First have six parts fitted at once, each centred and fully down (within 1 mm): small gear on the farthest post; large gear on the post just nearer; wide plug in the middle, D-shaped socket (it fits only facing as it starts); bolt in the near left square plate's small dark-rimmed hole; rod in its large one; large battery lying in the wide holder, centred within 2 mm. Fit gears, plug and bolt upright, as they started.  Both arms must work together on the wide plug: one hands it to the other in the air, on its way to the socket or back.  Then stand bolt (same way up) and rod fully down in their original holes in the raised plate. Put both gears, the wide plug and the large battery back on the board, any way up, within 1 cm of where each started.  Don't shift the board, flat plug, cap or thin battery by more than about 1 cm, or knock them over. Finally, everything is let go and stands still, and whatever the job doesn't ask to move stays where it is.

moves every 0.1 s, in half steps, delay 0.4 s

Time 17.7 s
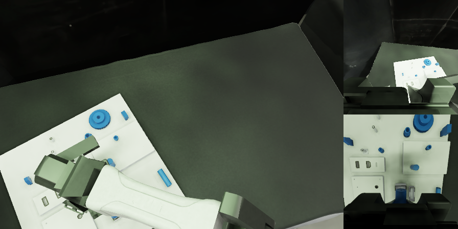C565 R465676272489597519584499554029 L408632270473567569593500537053

R499514504
R497514503
R499514504
R496510505
R496504505
R495498507
R496498505
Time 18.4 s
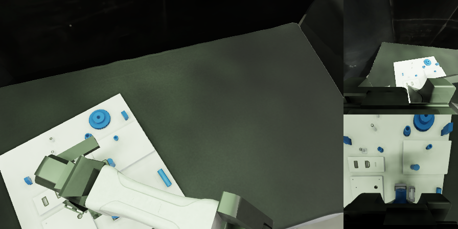C565 R465677272490598519584498554029 L408632270473567569593500537053

R498496506
R498496506
R499496504
R499496504
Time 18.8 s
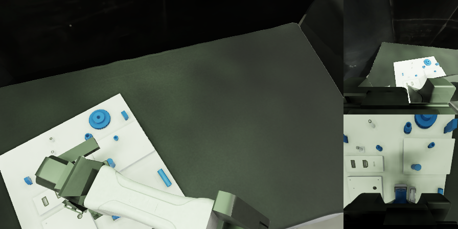C565 R465679272491598518584498554029 L408632270473567569593500537053

hold
hold
hold
hold
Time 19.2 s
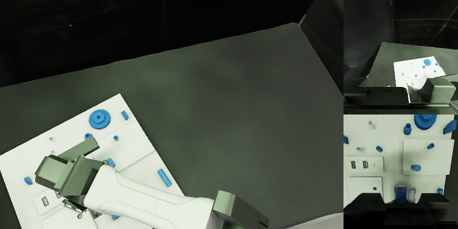C565 R465678272491598519584498554029 L408632270473567569593500537053

hold
R498502499511500510490
R494504498520500522490
R504502495524500521490
R503490497525502520490
R505488498522502514490
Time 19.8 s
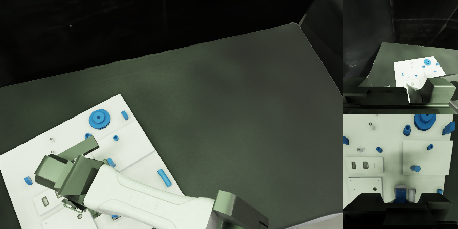C565 R464679273490598520584498554029 L408632270473567569593500537053

R507488498521504514490
R508492496514504509490
R510498497509504505490
R510502497507504505490
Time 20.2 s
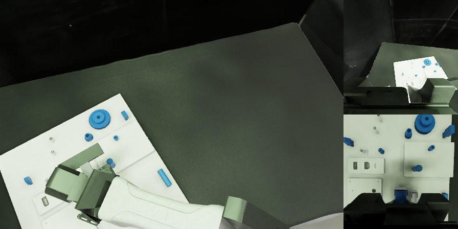C565 R464682273481594528583500555029 L408632270473567569593500537053

R510502495505504504490
R508502494504504501490
R508502494
R508500494
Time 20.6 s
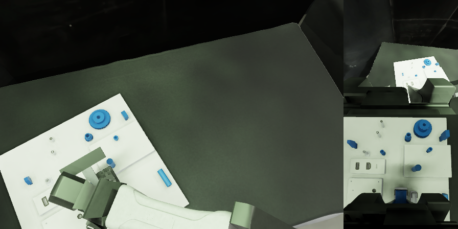C565 R464682273477592533583501555029 L408632270473567569593500537053

R508500494
R506500494
R508502494
R508502496
R507502498
R507502498
